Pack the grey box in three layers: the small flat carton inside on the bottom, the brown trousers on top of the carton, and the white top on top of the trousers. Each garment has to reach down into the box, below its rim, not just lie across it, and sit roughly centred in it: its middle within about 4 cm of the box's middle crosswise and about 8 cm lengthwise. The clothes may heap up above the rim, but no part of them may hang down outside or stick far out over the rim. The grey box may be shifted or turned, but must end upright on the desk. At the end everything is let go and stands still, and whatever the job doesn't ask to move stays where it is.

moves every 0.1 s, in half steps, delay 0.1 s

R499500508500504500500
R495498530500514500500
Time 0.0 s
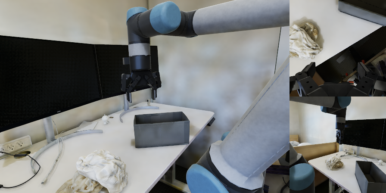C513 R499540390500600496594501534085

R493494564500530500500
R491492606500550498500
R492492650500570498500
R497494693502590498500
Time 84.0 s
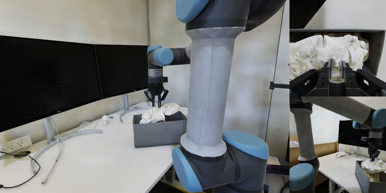C513 R515564453500600500401500490018

R500516502
R500516502
R500514502
R500512502
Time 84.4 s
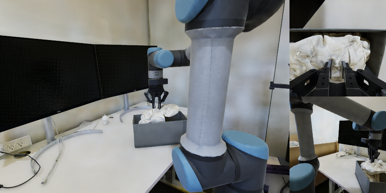C513 R515566453500600500401500490018

R500512502
R500510502
R500510502
R500508502
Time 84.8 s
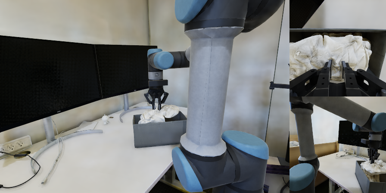C513 R515568453500600500401500490018

R500508500
R500508500
R500508500
R500506500500500500540
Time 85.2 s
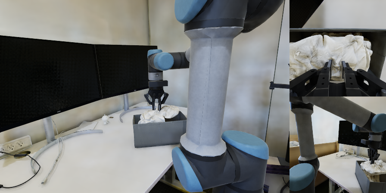C513 R515569453500600500401500490018

R500504500500500500540
R500502500500500500540
R500500500500500500540
R500498500500500500540
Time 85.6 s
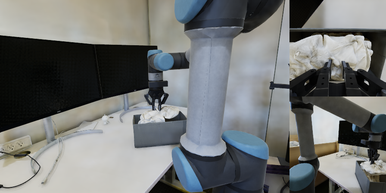C513 R515569453500600500401500490027

R500498502500500500540
R500496502500500500531
R500496502500500500522
R500494502500500500522
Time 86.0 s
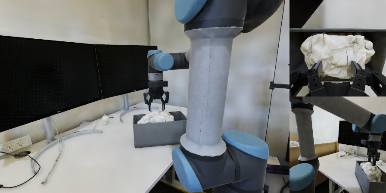C513 R515569453500600500401500490059

R500494502500500500514
R500494502
R500494502
R500494502
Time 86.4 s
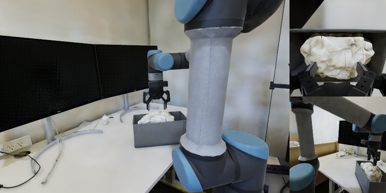C513 R515569452500600500401500490080

R500494502
R500496502
R500496502
hold
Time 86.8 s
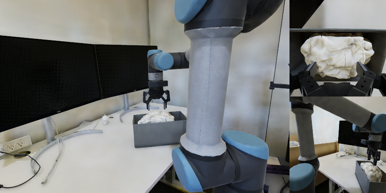C513 R515569453500600500401500490080

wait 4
R500476502
R500420504
R500366502
R500350498
R500378496
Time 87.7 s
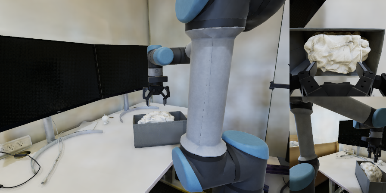C513 R515561453500600500401500490080

R500418496
R500454496
R500478498
R500490500
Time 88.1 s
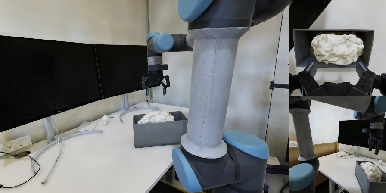C513 R515549453500600500401500490080

hold
hold
hold
hold
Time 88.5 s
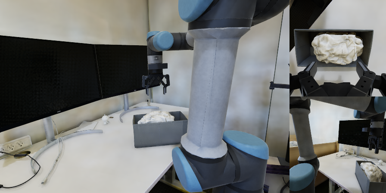C513 R515548453500600500401500490080

hold
hold
hold
hold
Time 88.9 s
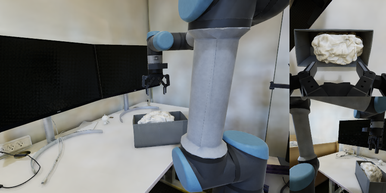C513 R515548453500600500401500490080

hold
hold
hold
hold
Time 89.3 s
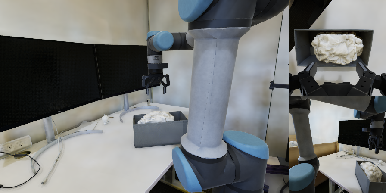C513 R515548453500600500401500490080

hold
hold
hold
hold
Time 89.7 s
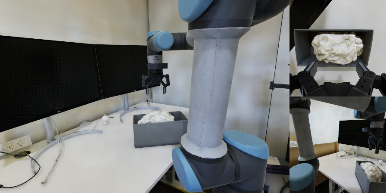C513 R515548453500600500401500490080

done
